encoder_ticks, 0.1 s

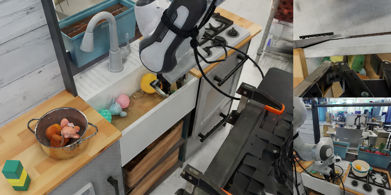R joints -10 75 -7 -77 -10 143 12, 585 -194 112, -21 -18 -96, 24 94 -23, 42. Camera 240 422 823, 41 -55 -72, -80 -60 0
1933,2904,1973,1168,1938,3677,2181,42

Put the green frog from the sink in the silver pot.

1927,2936,1975,1205,1936,3685,2170,41
